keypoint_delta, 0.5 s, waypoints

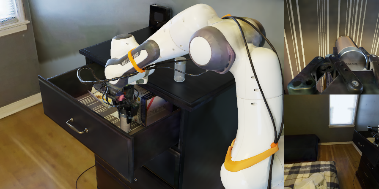R -68 810 1158, 0 100 -1, -69 1 73, 45. Camera 678, 0 52 86, 100 0 0

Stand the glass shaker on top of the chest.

R505501497472500530527500472
